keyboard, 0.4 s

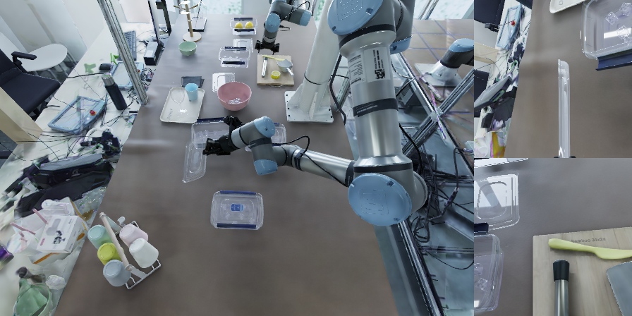R 184 874 1470, 0 86 51, 99 8 -14, 88. L -131 818 623, -75 65 14, 66 74 14, 11. Camera 1015, 0 81 59, 100 0 0

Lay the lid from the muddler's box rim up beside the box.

L> f24 s1 k5 e2 j1 x11
